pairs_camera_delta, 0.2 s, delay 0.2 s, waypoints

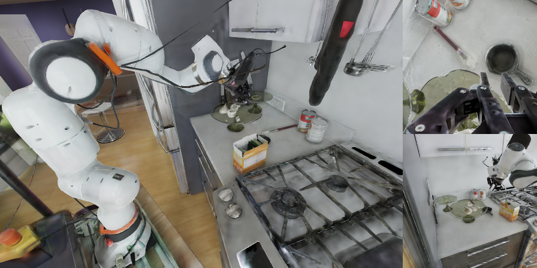R 222 -153 766, 68 53 51, -42 85 -32, 20. Camera 589, -10 -82 -56

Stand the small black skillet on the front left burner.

position x=+14 y=+120 z=+51 rotation rx=-5.2 ry=-0.3 rz=+3.2
